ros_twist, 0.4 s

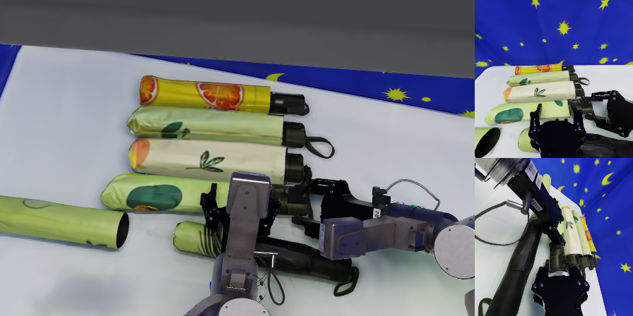R 485 -67 32, 32 77 -55, 87 0 50, 40. L 482 25 62, 86 2 -51, -2 -100 -7, 70. Camera 155 3 969, 39 3 -92, 8 -100 0

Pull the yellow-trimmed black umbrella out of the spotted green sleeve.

right_twist: {linear: {x: 0.000, y: -0.038, z: 0.002}, angular: {x: 0.02, y: 0.01, z: 0.03}}
right_gripper: {position: 0.000}
left_twist: {linear: {x: 0.000, y: 0.198, z: 0.000}, angular: {x: 0.00, y: 0.00, z: 0.00}}
left_gripper: {position: 0.070}
